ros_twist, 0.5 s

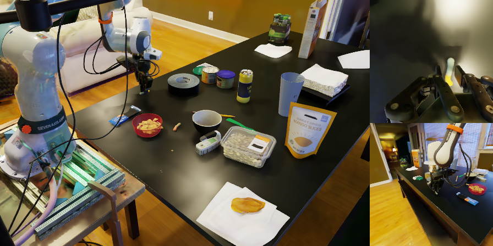R 545 167 19, -2 0 -100, 24 97 -1, 30. Camera -312 -816 716, 63 53 -57, 65 -76 0

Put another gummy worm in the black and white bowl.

twist: {linear: {x: 0.000, y: -0.001, z: 0.002}, angular: {x: 0.01, y: 0.02, z: 0.00}}
gripper: {position: 0.030}
